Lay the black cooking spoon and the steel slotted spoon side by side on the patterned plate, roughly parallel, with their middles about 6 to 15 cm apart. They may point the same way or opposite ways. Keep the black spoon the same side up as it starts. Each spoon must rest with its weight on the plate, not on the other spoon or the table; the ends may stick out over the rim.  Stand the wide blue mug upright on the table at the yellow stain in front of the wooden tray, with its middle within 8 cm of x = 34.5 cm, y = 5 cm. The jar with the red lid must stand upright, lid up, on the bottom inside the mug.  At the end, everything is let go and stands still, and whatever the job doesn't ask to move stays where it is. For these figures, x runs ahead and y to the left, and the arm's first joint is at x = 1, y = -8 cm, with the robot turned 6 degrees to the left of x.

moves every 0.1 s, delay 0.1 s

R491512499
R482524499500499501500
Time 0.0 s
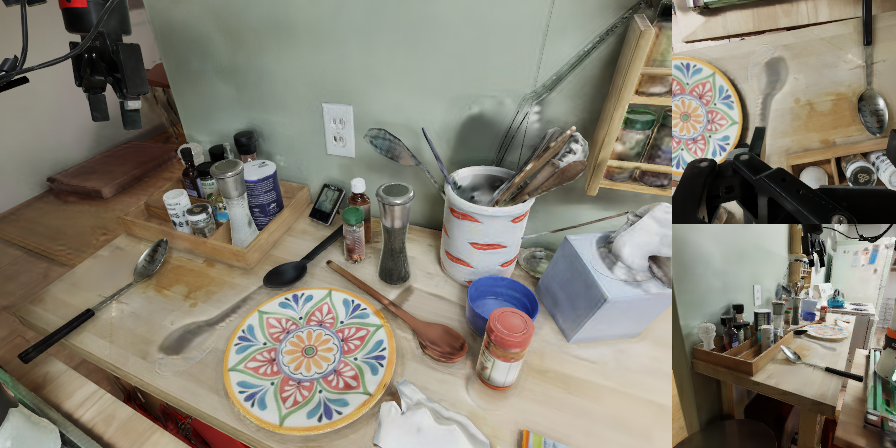C536 R420549378489596476421506561088e365472292

R474535499500498501500
R468541499500498502489
R466542499501499501489
R466542498501499501492
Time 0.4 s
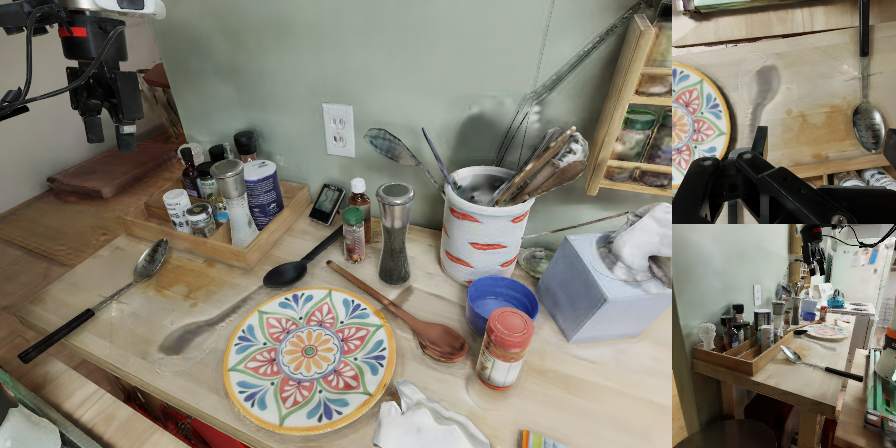C536 R413559378487595473419506558077e365472292

R466541497502499501488
R466540497502499501488
R467540497502500501491
R467540496502500501488
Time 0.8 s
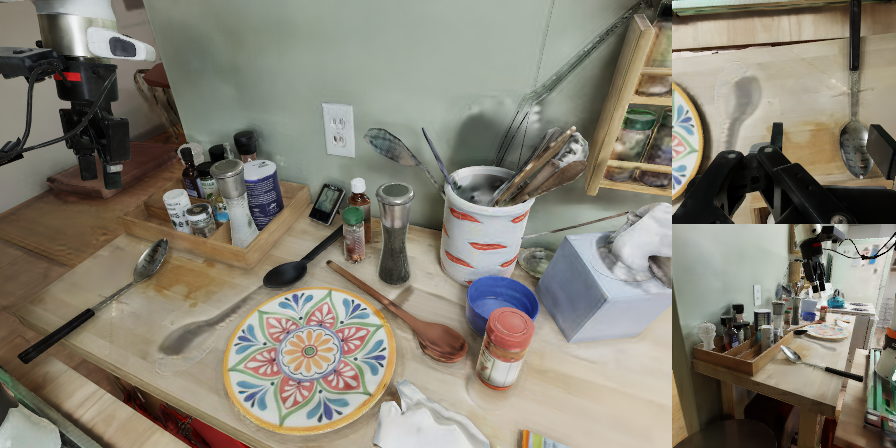C536 R404571378485595471417504556065e365472292

R467540496502500501489
R467540497502500501492
R467540497501500501489
R467541497501500501489
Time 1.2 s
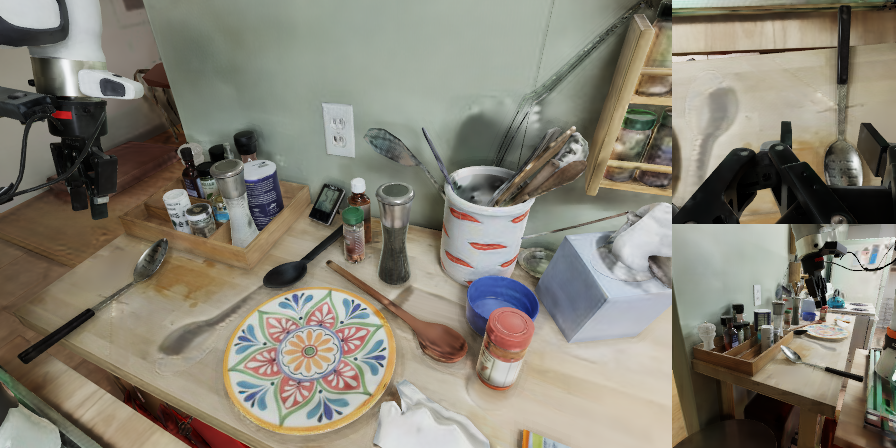C536 R394583377484594471416502554051e366472292

R468541497501500501491
R468542496
R470540495
R472537494
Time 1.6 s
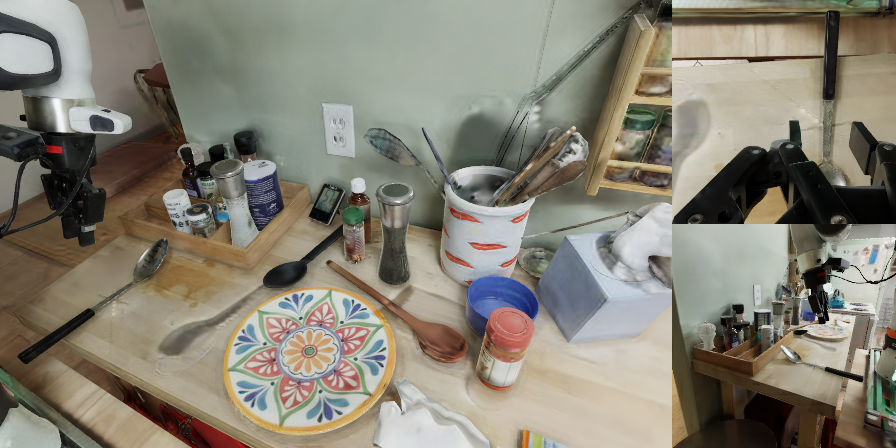C536 R385594375483594470415501553042e367471294

R477530495
R481525495
R485520495
R487517495
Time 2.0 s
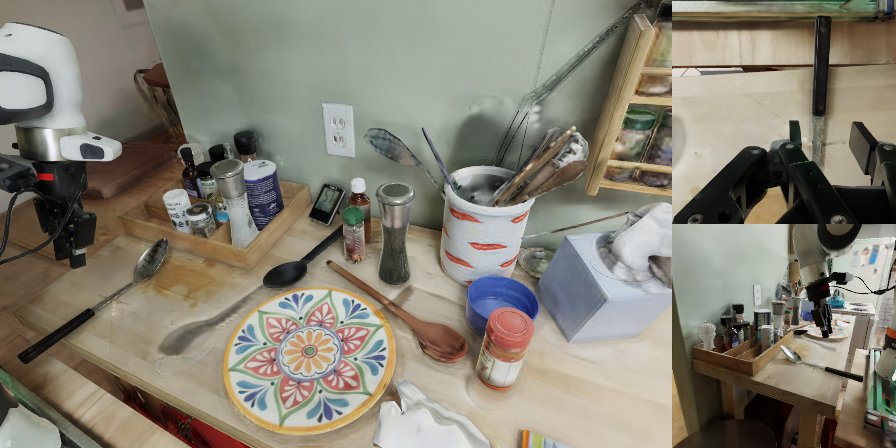C536 R380602373483594470415501552042e367471296

R489514496
R490512496
R491510497
R491510497
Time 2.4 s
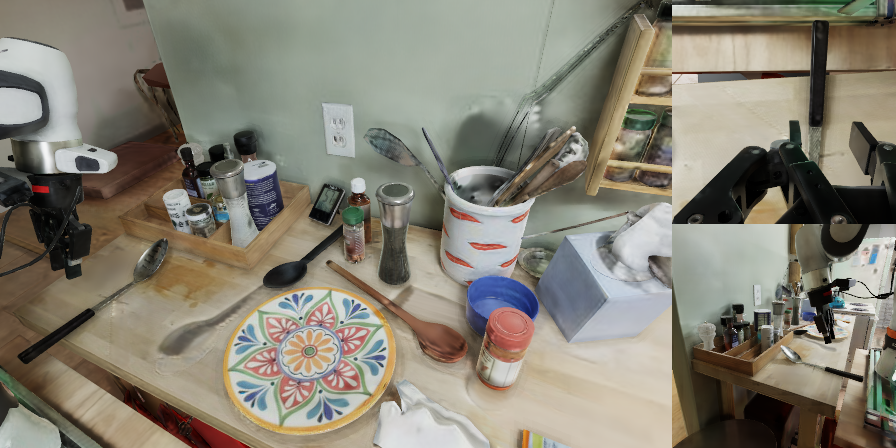C536 R377605372483594470415501553042e368471297

R491510498
R491510498
R493508499
R495506500
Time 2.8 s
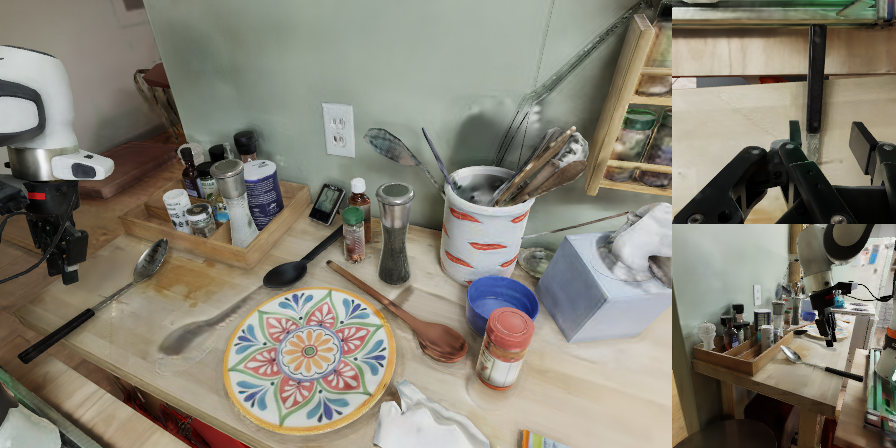C536 R376607371483594470415501553042e368471297

R496504501
R497503501
R497502500
R498501500
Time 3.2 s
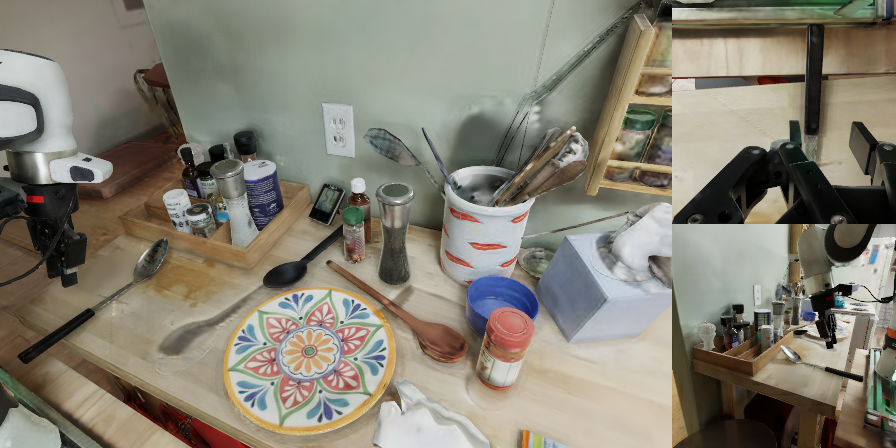C536 R375608371483594471416501554042e368471297

hold
hold
hold
hold
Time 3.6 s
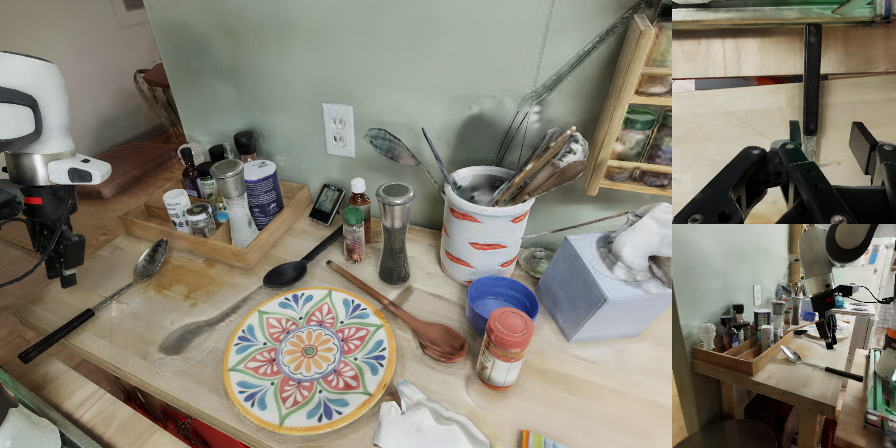C536 R375608371483594472416501554042e368470298

R500514500
R500529499
R500541498
R499550497
R499553499497500502500
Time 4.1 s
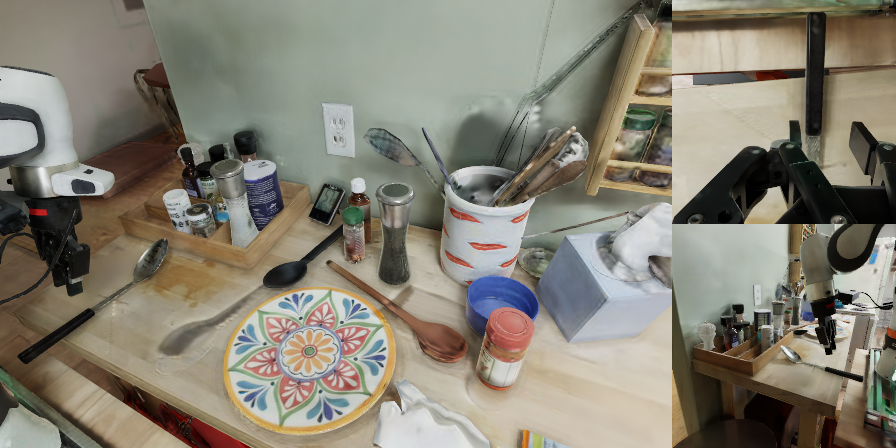C536 R375616371485595474417502555042e370470304

R498546500497499502500
R498538501497499503500
R497524502498498503500
R498513504499498503500
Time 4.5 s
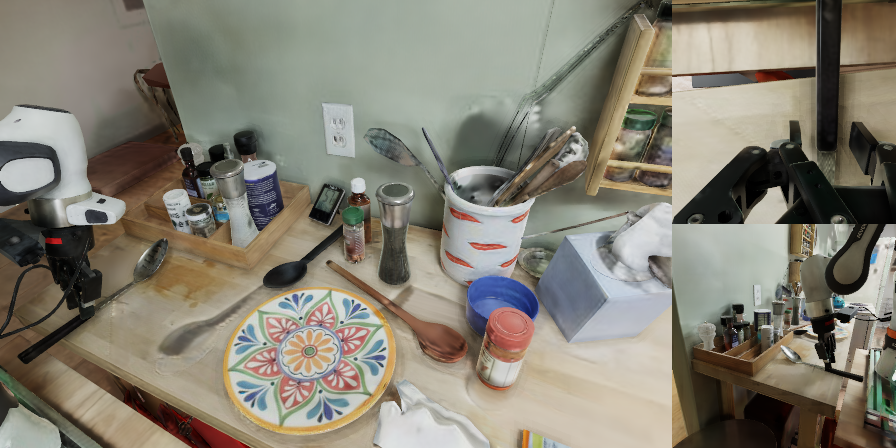C536 R375628369484595472417503556042e374470318

R498505505499498503500
R499502506500498502500
R499501505500497502500
R499501504500497502500
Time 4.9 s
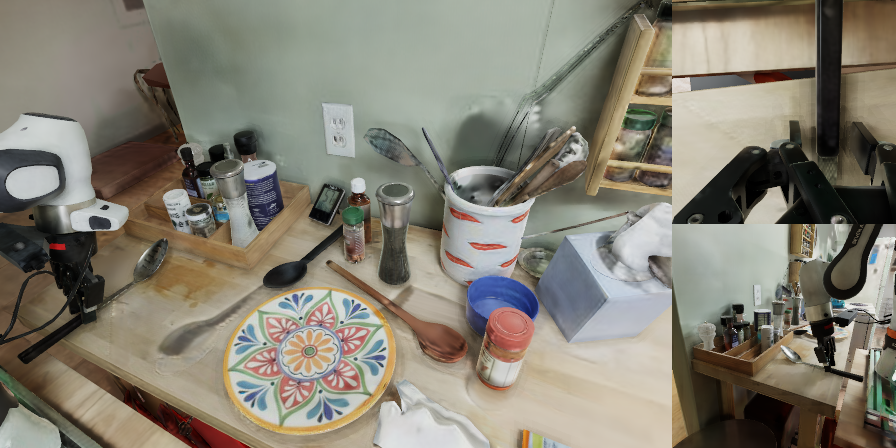C536 R375629370484595472417502556042e375470322

R500501503500498502460
R500501502499499502460
R501501501499499501462
R501500500499500501471
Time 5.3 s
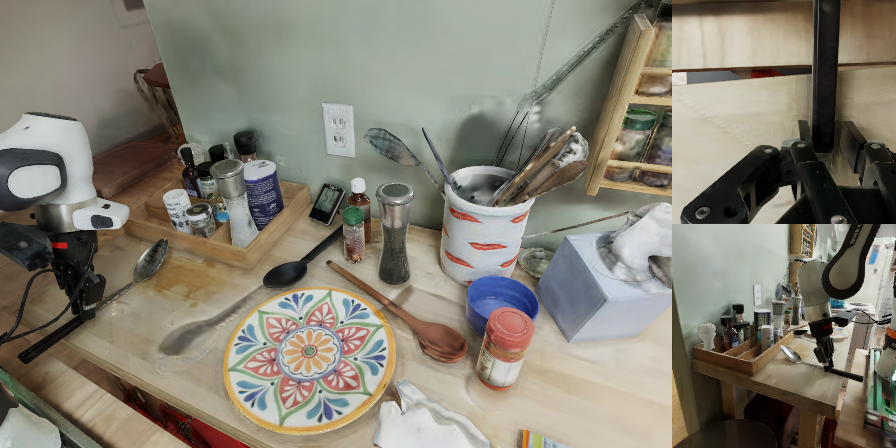C536 R374629371483595472416501555024e375470323

R501500499499500500481
R501499498499500500483
R501499498499500500483
R501499498499500500483
R501499498
R500499498
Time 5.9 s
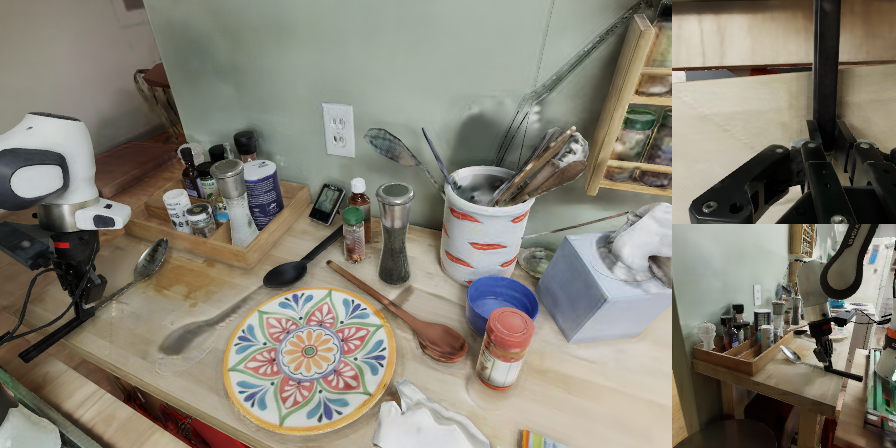C536 R375629371483594472416501555017e376470323

R500500498
hold
R500490499
R500480499
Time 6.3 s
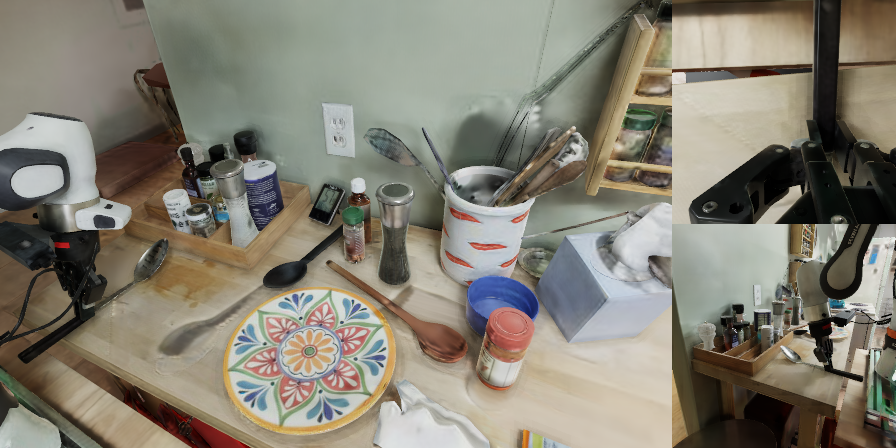C536 R374629370482594471416501555017e375470322

R501462501
R503447502
R504454502503500498490
R505466501504501497490
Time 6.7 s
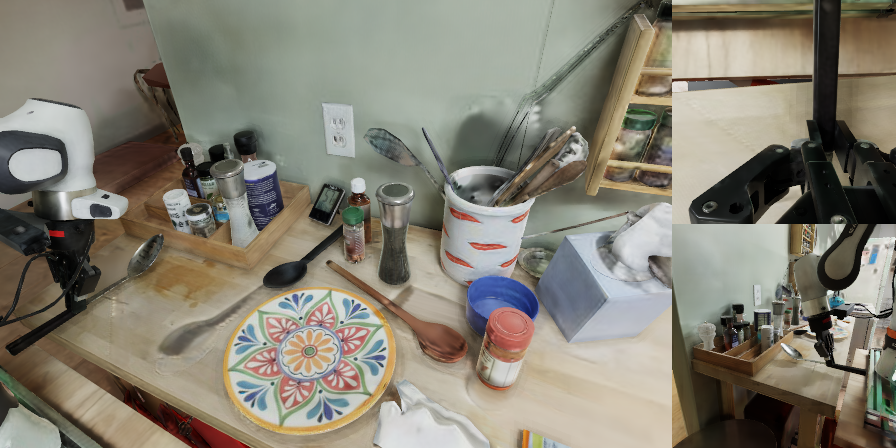C536 R374620371480593468416500554017e373469316

R504481499504501497490
R504491497503502497490
R503496495502502497490
R503497496501502498490
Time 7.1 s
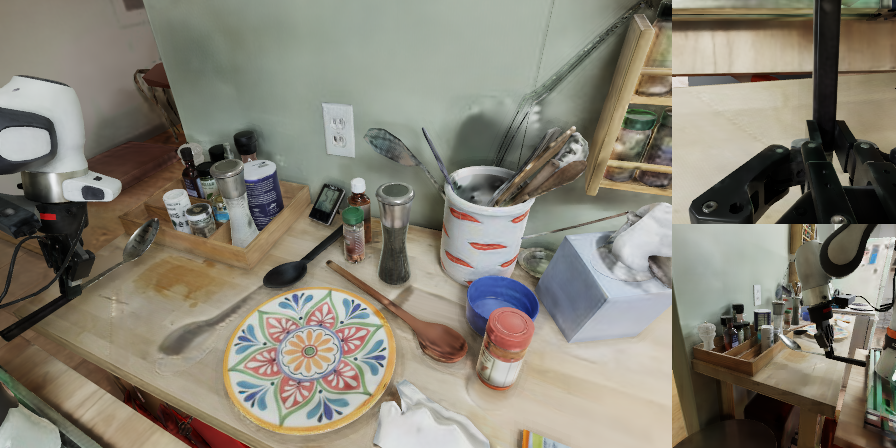C536 R374616371481594470415500553017e371469308

R502497497
R502497499
R500497500
hold
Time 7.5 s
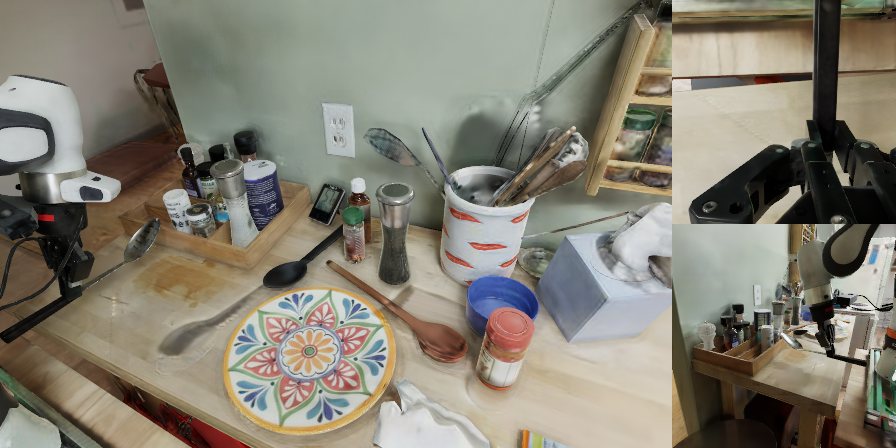C536 R375616371482594472416501555017e370469305

R498499500
hold
hold
hold
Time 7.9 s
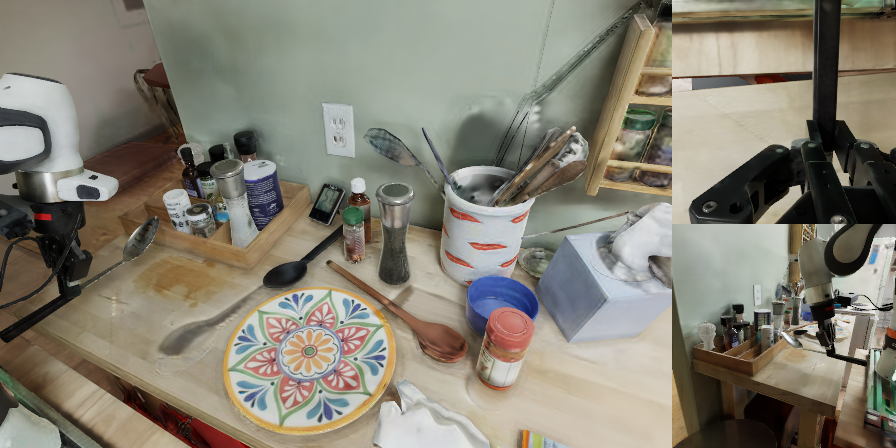C536 R375615371483594472416501555017e370470304

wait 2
R514498499
R529495497
R541493495
R548492492
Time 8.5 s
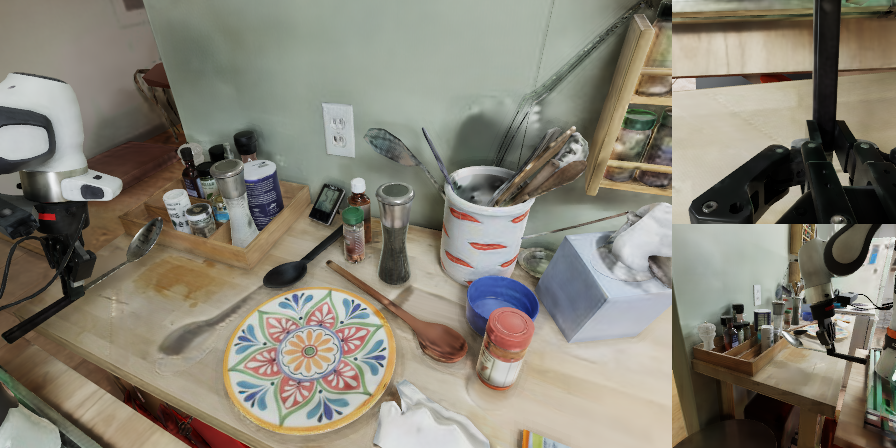C536 R380615369483594471417502555017e370470304

R550492490
R549492488
R548493486
R548494485
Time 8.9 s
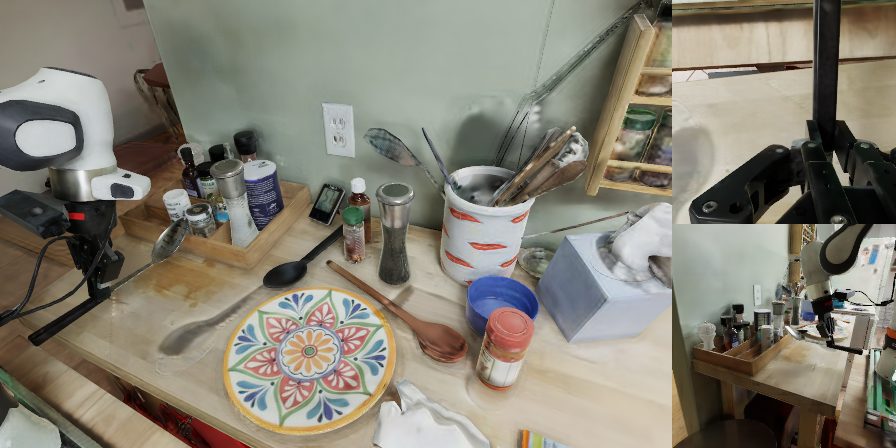C536 R394613365483594471417502556017e371470303

R548494485
R548494485501497501490
R549494485501497501490
R549495486501496501490
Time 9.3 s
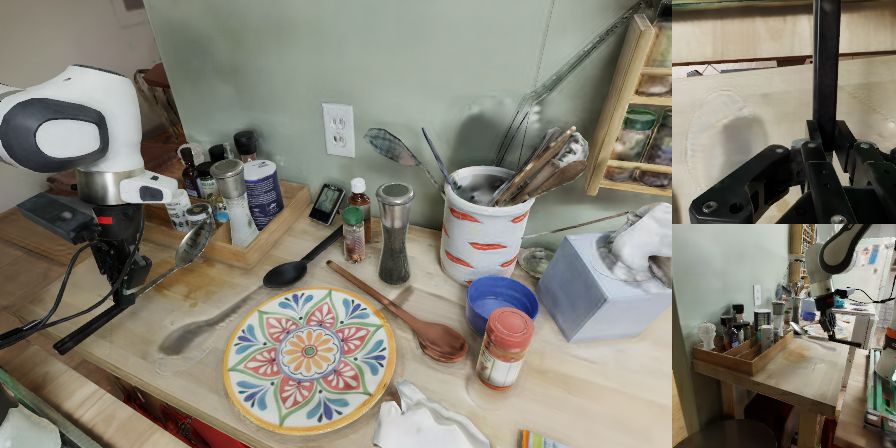C536 R408612360483594471417503556017e371470302

R549495485500496502490
R549496485500496502490
R550497485499496502490
R551499485499495502490
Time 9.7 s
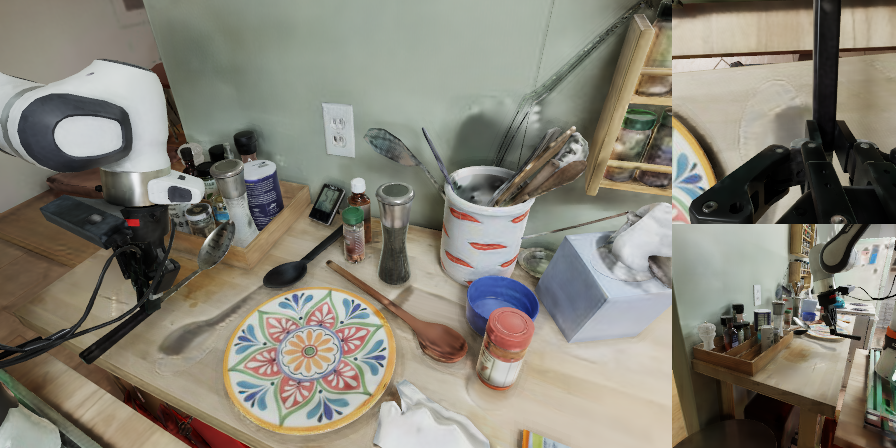C536 R421610354485595472416503554017e372470303

R551500485499495503490
R551501485499495503490
R552501485499495503490
R552501484498495503490
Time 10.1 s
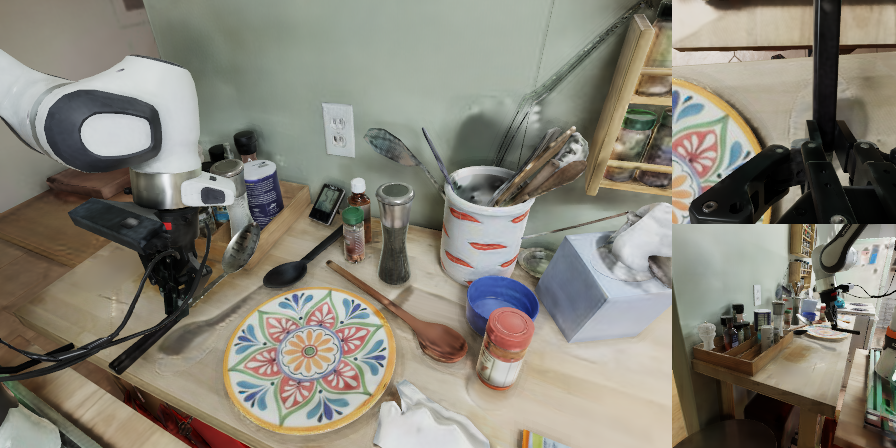C536 R434609349485595471415503552017e376469306

R552501484498495503490
R553502484498495503490
R553502484499495503490
R553502484499495503490
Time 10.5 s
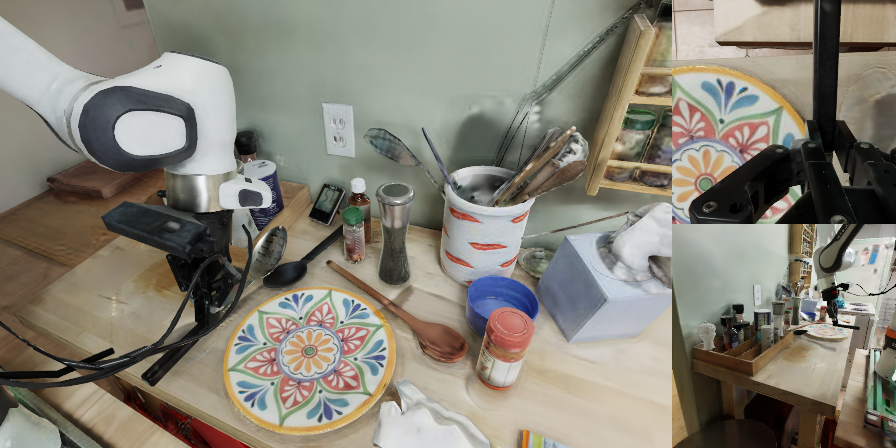C536 R448608344485594470413503550017e382469310

R554502483498495503490
R554503483498495503490
R554503483498495503490
R554507484498495503490
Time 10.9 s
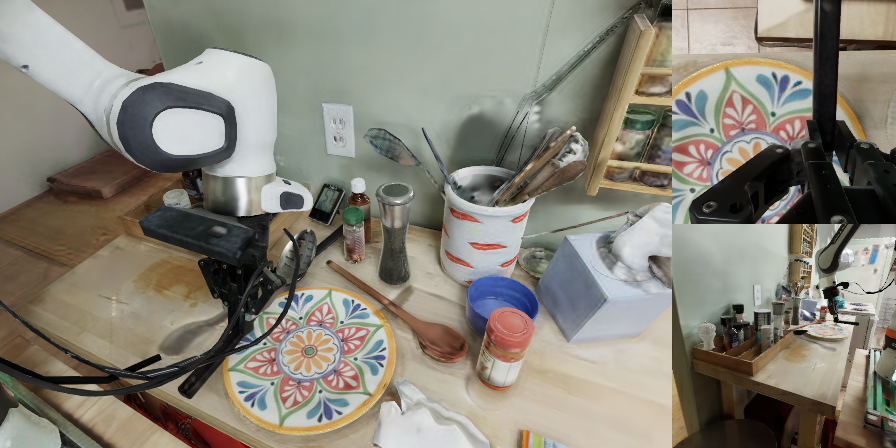C536 R461607338486594469412502548017e388470314

R554510483499496502490
R554513483499496502490
R553521484499496502490
R550526487499496502490
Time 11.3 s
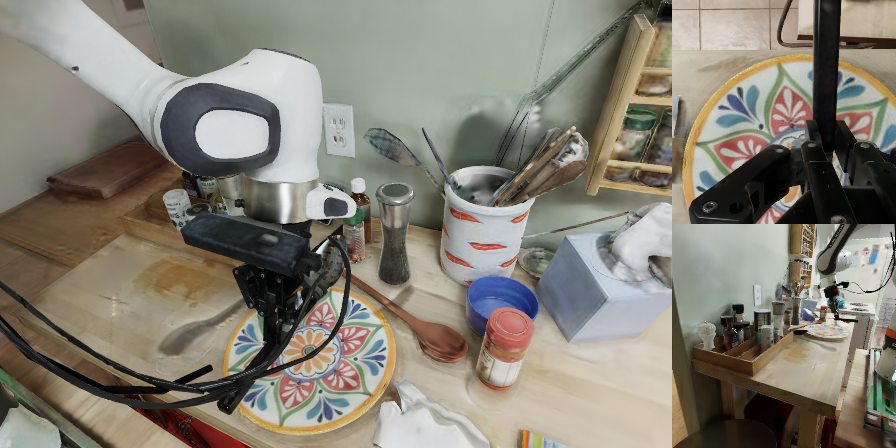C536 R474608333485594468412502547017e396472318

R544529491500497501490
R533533497501497501490
R522534501502497501490
R514533504502497501490
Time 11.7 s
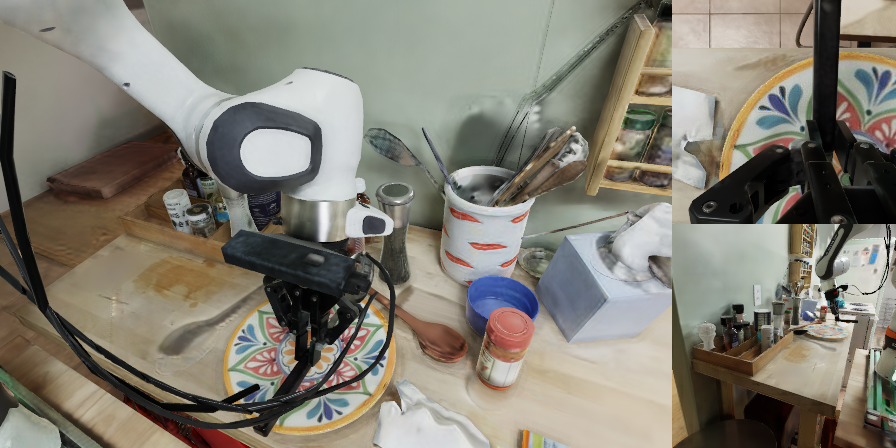C536 R482613329485593465411503546017e404475323

R511530505503498501490
R510526506503498500490
R509523506504498500490
R509521506504498500490
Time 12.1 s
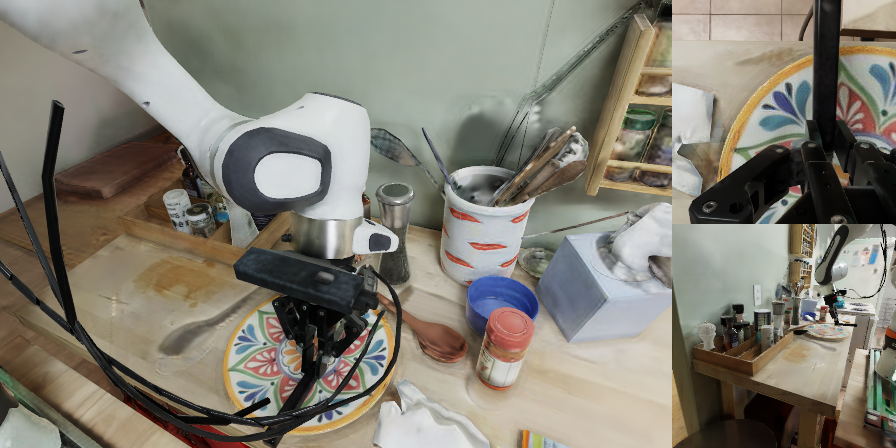C536 R483619329484592465411502546017e408477326

R508521506504498500490
R508521506504498500490
R507520506503498500490
R507517506503499500490
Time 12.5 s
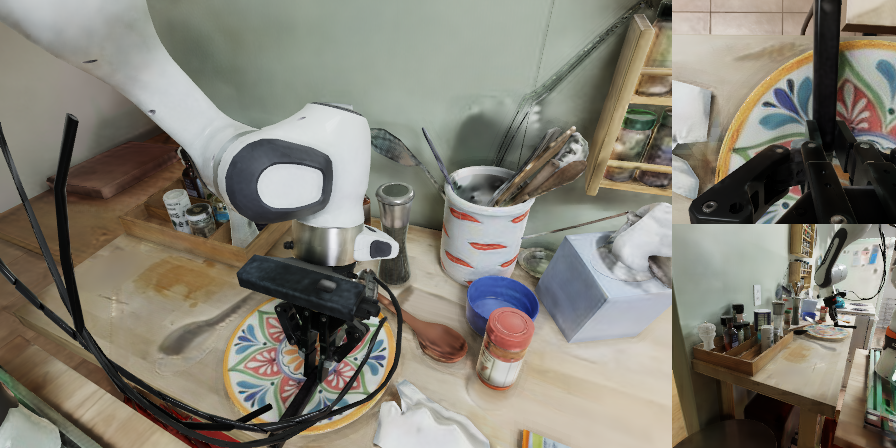C536 R483621329485592465411503545017e410478327

R507514506503499500490
R507512506504499500490
R507511506504499500490
R507511506504499500490
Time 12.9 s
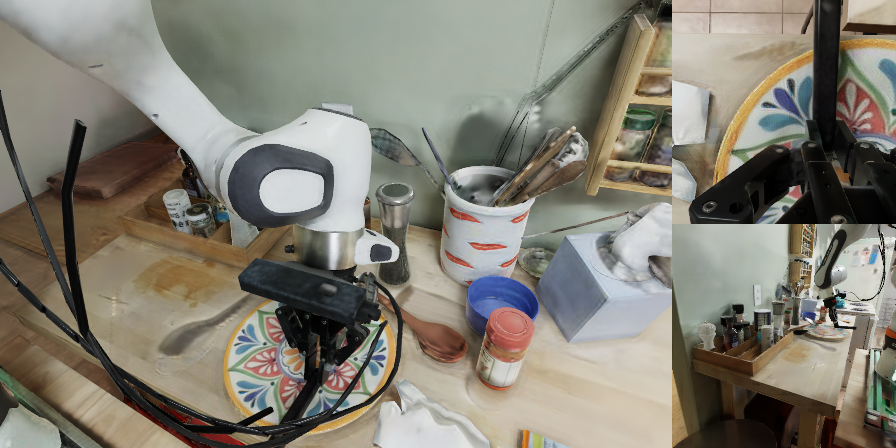C536 R484622329485592465411502546017e411479328

R506510505503498500490
R504508503
R502505502
R501502501
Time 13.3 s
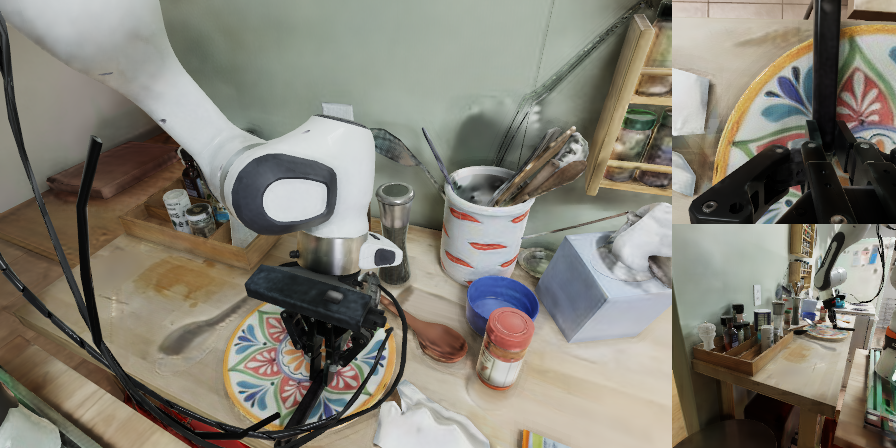C536 R485625330485593467410501544017e413479329

hold
R500498500
R499498500
R499498500
R499498500
R499498500
R499498500
R499498500
R499498500
R499498500
R499498500
R499498500
R499498500
R498499500
R498499499
R498500499
R498500499
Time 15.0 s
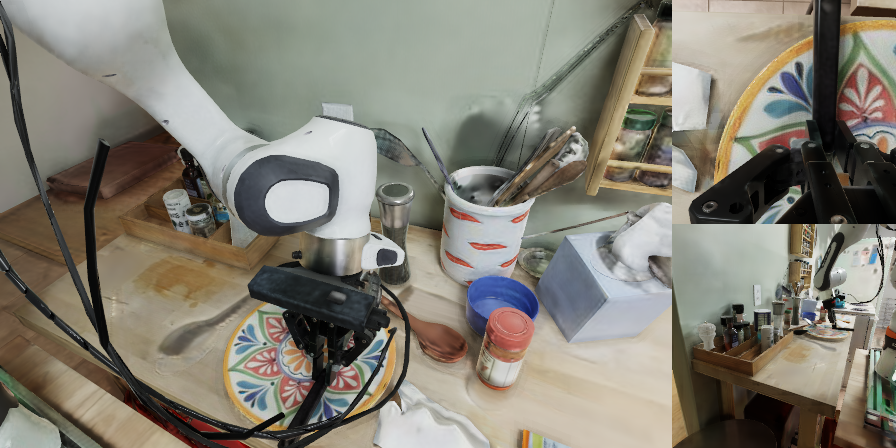C536 R486625330485593468410501544017e413480329

R498500499
R498500499500501501521
R498500499500501501521
R498500499500501501521
R498500499500500501512
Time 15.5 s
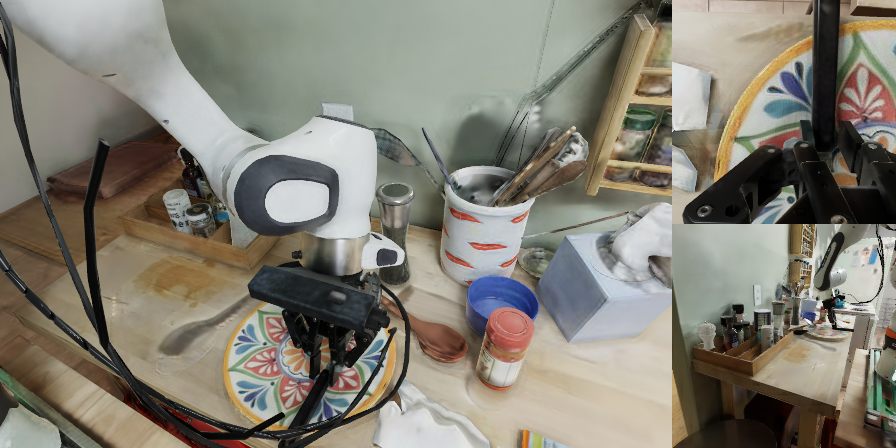C536 R486625330485593468410501544034e413480329

R498500499
R498500499
hold
hold
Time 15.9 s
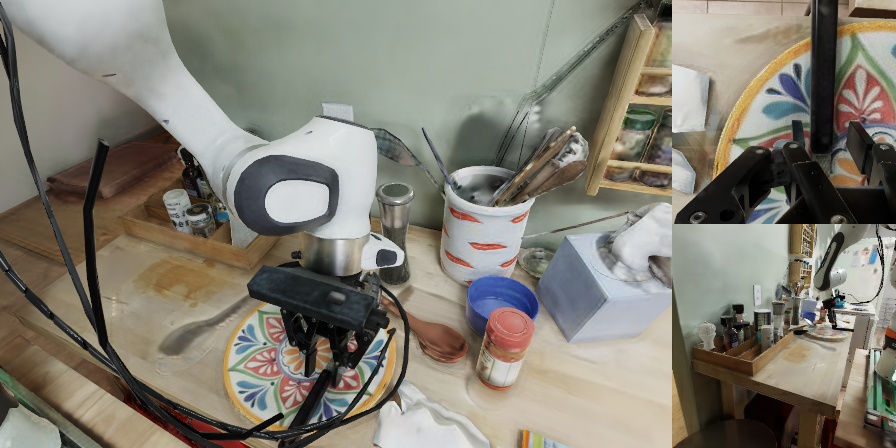C536 R485625330485593467410501544038e413480329

hold
hold
hold
hold
R500490500
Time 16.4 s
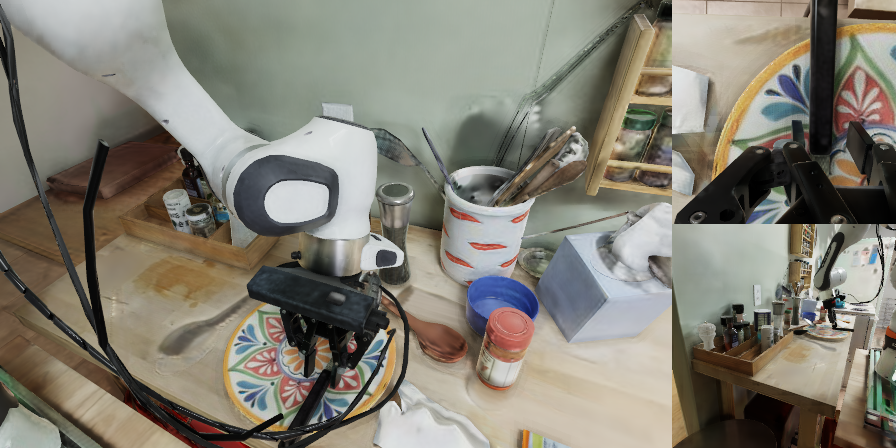C536 R485625330485593468410501544038e412479328

R500480500
R501463500
R501450500
R519443509505500495500
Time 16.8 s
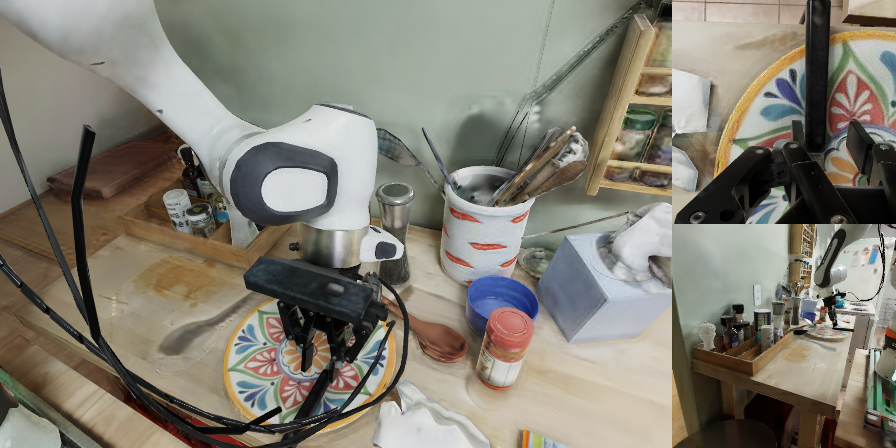C536 R484618330483593468411499545038e409477326

R537441518510499491500
R548455523512499490500
R550471523512499491500
R549486523510499492500
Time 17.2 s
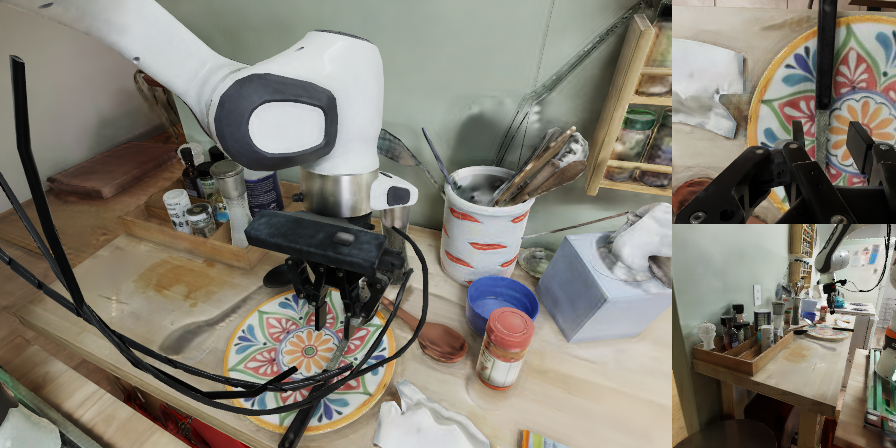C536 R494602336492597479410502544038e403474321

R551498524510498492500
R555505525510498491500
R558510526510498491500
R560513526509499490500
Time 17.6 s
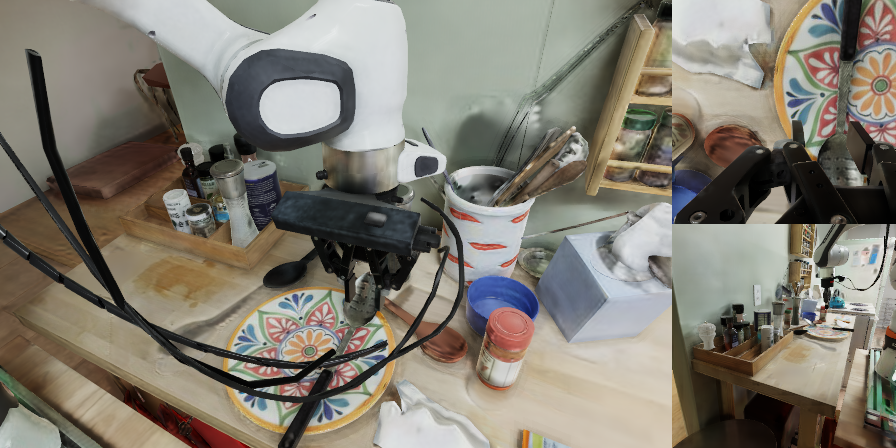C536 R505598343499600491410503543038e405475322

R561514527509499490500
R561515527509498490500
R561515527510498490500
R561515527510498490500
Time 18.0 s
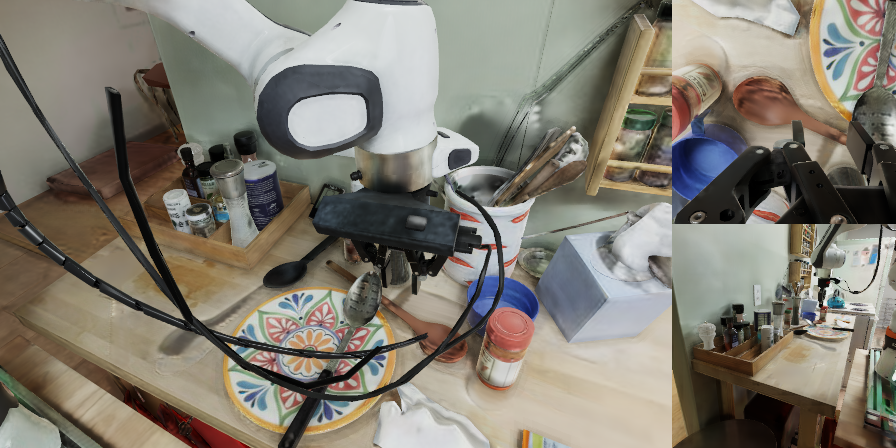C536 R518599350508600502410506543038e411478325

R560514526509499491500
R547514520506499493500
R543514518504499494500
R540514517502499495500
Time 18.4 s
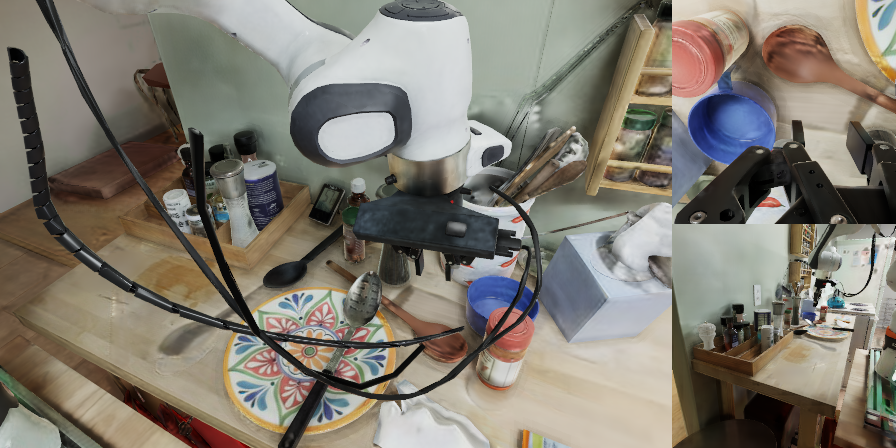C536 R530600355514598511410508543038e417481327

R538513517502500496500
R536513516501500496500
R533513514501500497500
R529514512
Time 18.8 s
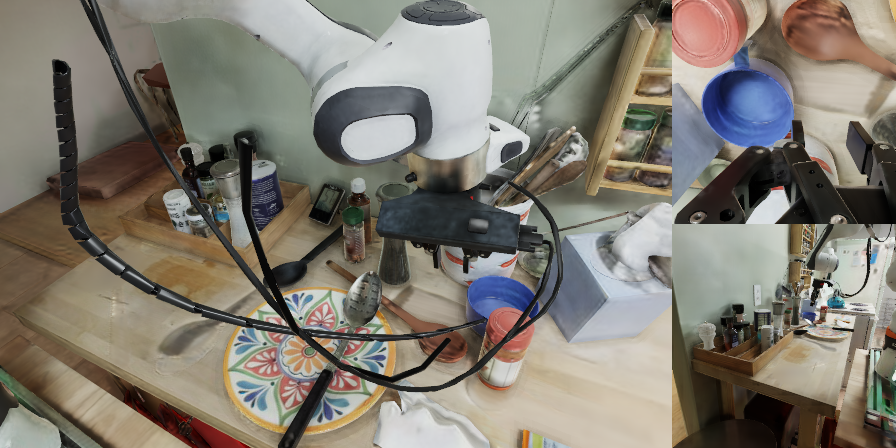C536 R536600359516598513410509543038e421484328

R526514511
R522514509
R521513509
R519513509
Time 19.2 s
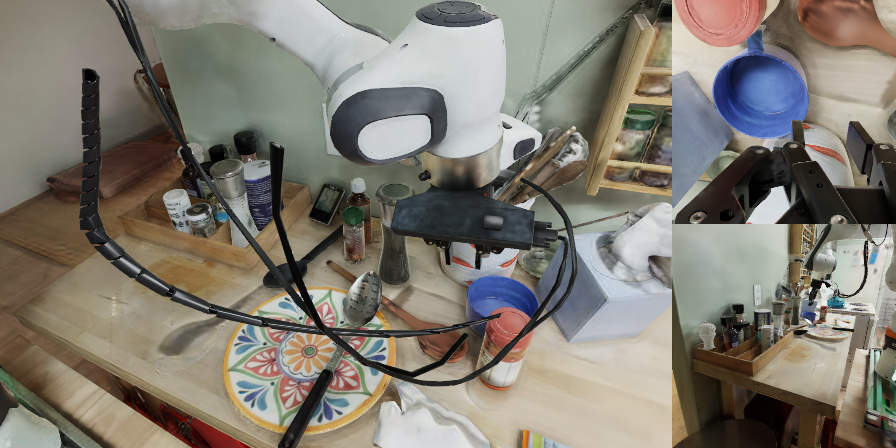C536 R541600360518597514410510543038e424487330

R518513509
R515513508
R512513506
R509513505
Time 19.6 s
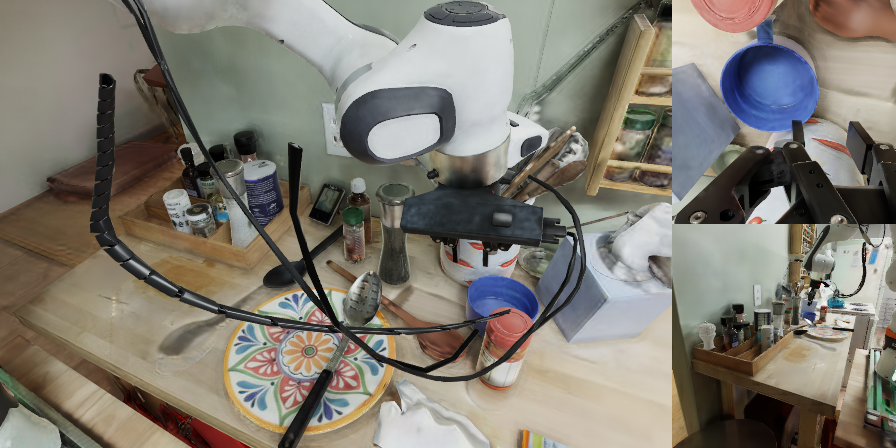C536 R543600361519597514410511542038e425488330

R508512504
R507512504
R507512504
R506511504
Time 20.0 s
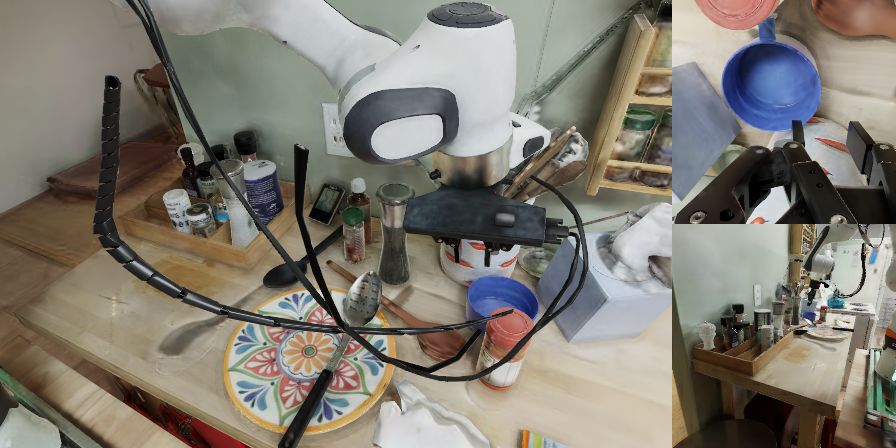C536 R544601362518597514410511542038e427489331

R505509503
R503504502
hold
R500498500
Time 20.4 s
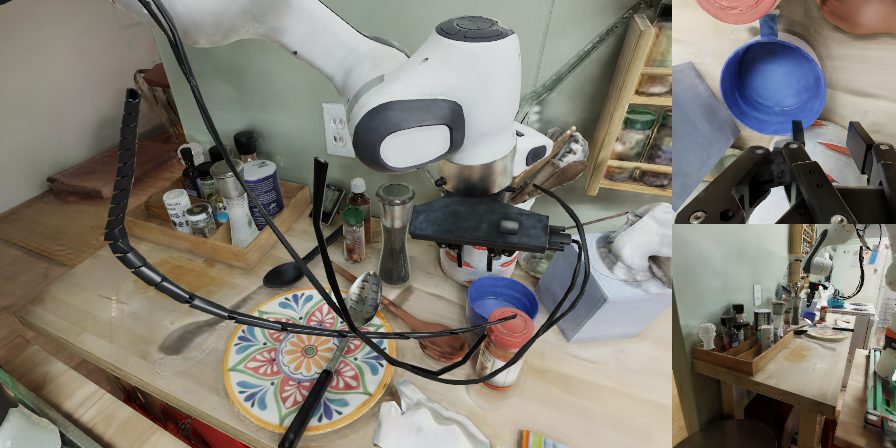C536 R545604362518598513410511542038e429491331

R499497500
R498498499
R497498499
R497499499
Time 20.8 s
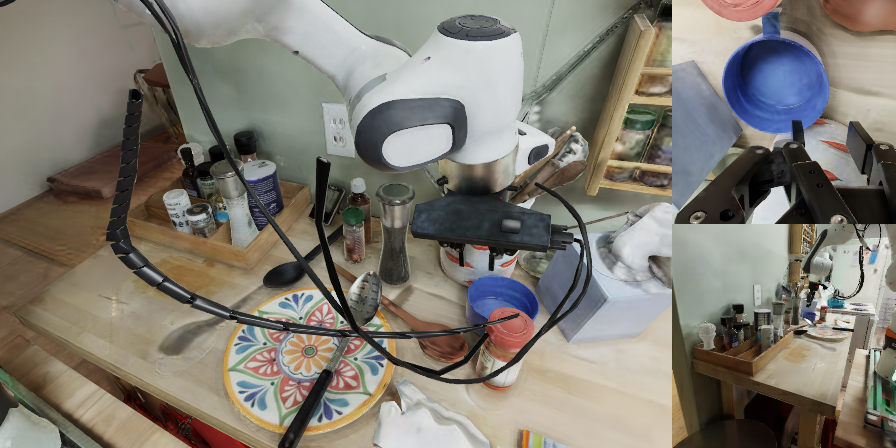C536 R546604362518598513410511543038e429491331

R497499499
R497499499
R497499499
R497499499
R497499499
R497499499
R497499499
R497499499
R498499500
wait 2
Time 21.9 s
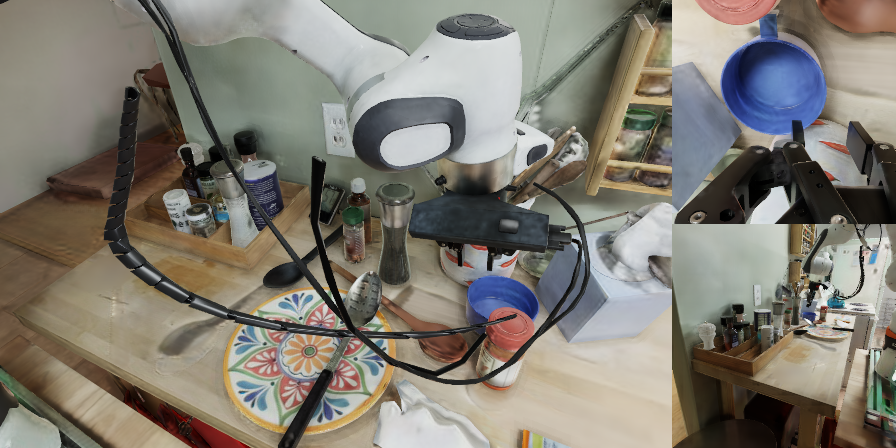C536 R545603362518598513410510543038e428491331

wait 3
R501515500
R500530501
R501543501
R505552502
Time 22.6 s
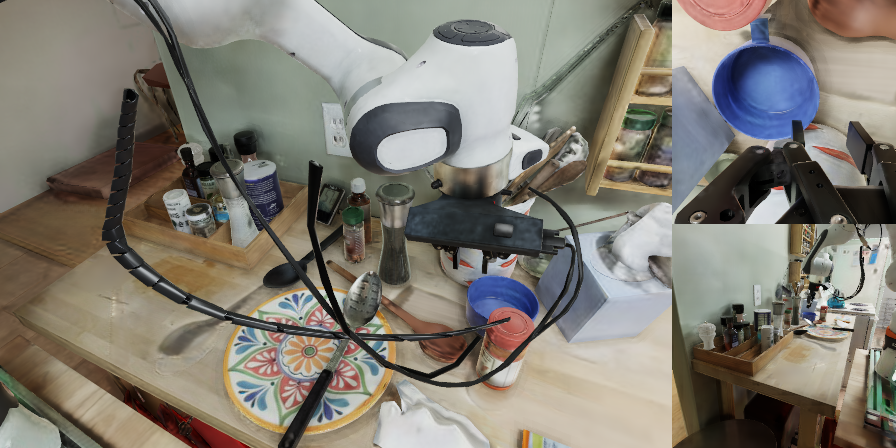C536 R543608362516598513410509543038e429492332

R509557501501500497500
R511549501501499496500
R512540500501499496500
R512525500501498496500
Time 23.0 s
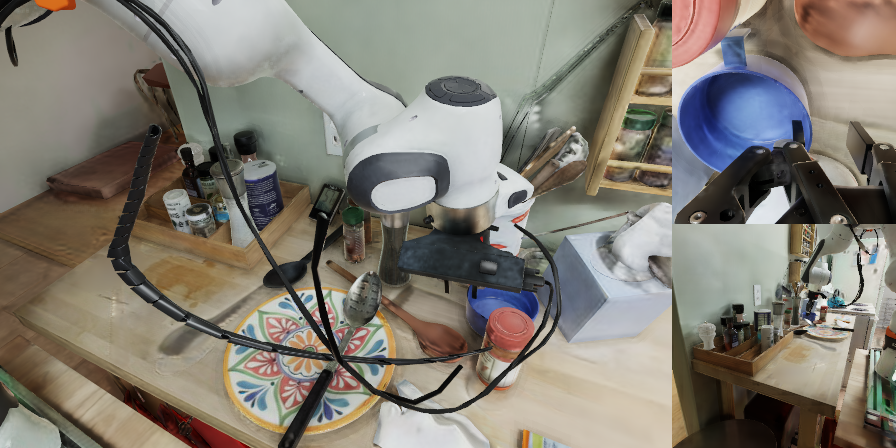C536 R542621363516598513411508544038e433496333

R512513501501498497500
R513506501501498497500
R513504501501498497500
R513504502501498497500
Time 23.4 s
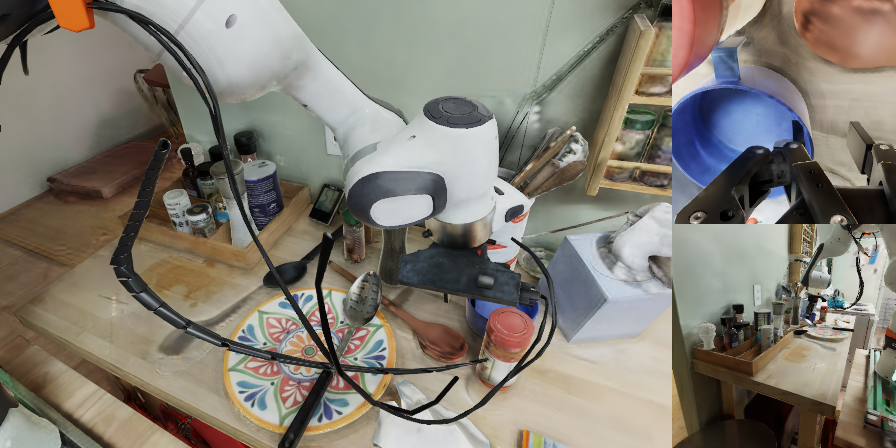C536 R542624362516598513410508544038e435498333

R512504502501498497500
R511505502500499497462
R509505501500499498462
R506505501500500499466
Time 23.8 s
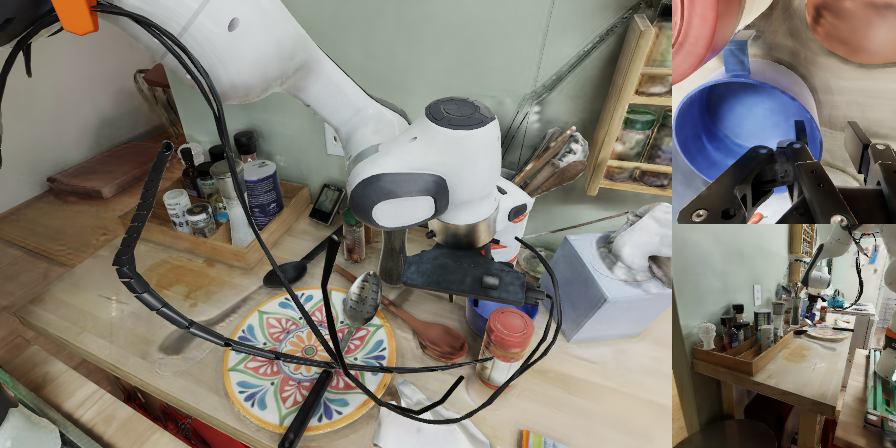C536 R544624363518597514410510543025e436498333

R503503501500500499475
R501500500500500500484
R499499500500500500493
R499499499500500500495
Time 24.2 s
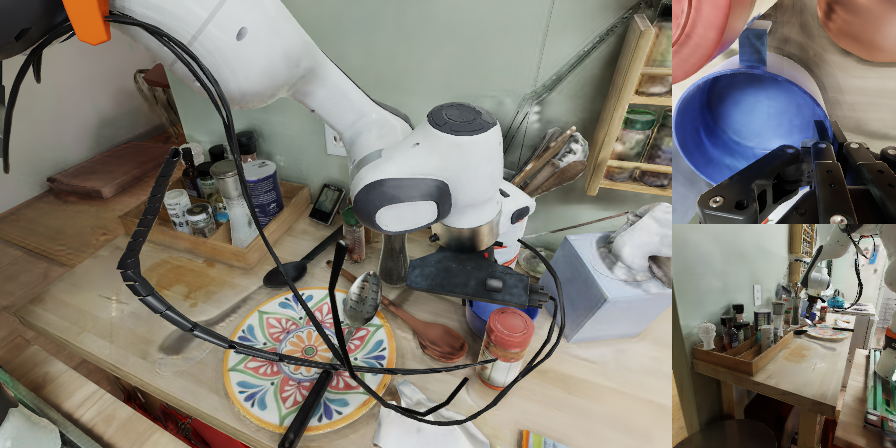C536 R545625363518597514410511542006e436500334

R499499499500500500495
R498499499500500500495
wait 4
R496489501
R493479502
R484462506
R474447510
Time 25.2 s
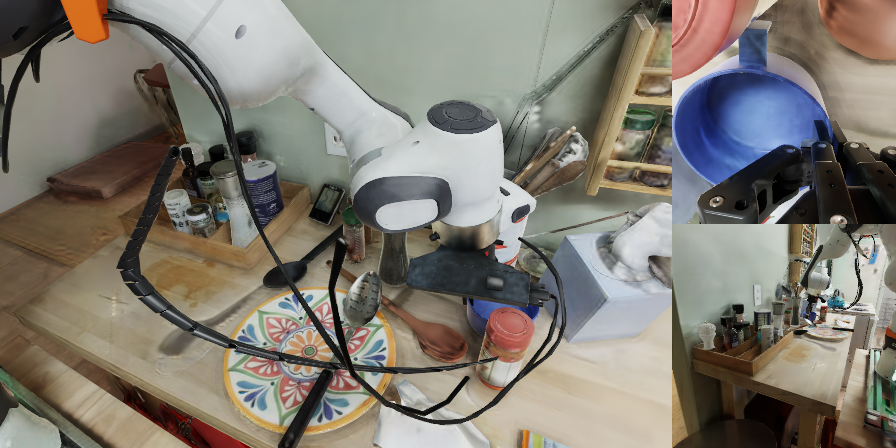C536 R546622363520597515410512542006e435498333

R472454508
R473467504498501503495
R478483497498502503495
R483494493497502504495
